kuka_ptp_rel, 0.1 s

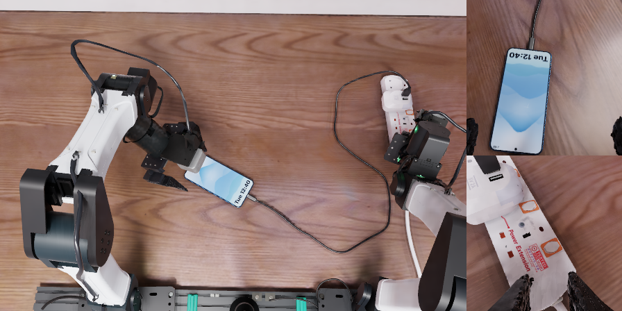R joints -14 91 33 17 10 3, 365 -383 72, 66 -37 -66, -42 -91 9, 23. L joints -7 106 78 -78 39 113, 270 116 135, -27 -58 -76, -91 41 1, 91. Camera 31 29 910, 33 0 -95, 1 -100 0

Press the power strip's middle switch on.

R: PTP_REL {A1 -0.01, A2 0.00, A3 0.06, A4 -0.07, A5 -0.04, A6 -0.02}
R: GRIP(24.3)
L: GRIP(91.8)
